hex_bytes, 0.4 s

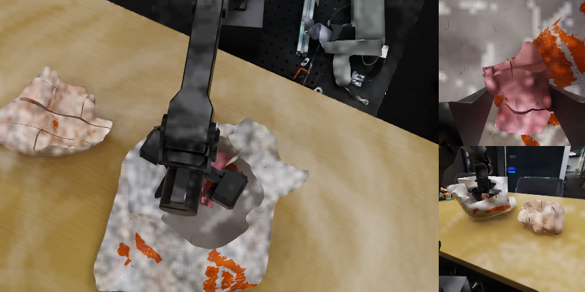R -44 964 253, -1 100 -4, -86 1 51, 66. Camera 1038, 0 95 31, 100 0 0

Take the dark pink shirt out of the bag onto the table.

8227F13488C29D07FF4D7
